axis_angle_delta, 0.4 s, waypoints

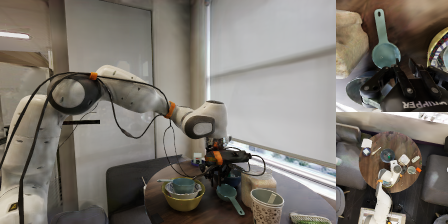R 638 -48 71, 12 12 -99, -90 42 -6, 29. Camera 171 -556 418, 44 89 -7, 90 -44 -2

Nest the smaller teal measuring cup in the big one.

position: 1.3 -0.1 -3.5; rotation: 0.11 -0.22 -0.97 2.1; gripper: 3.0
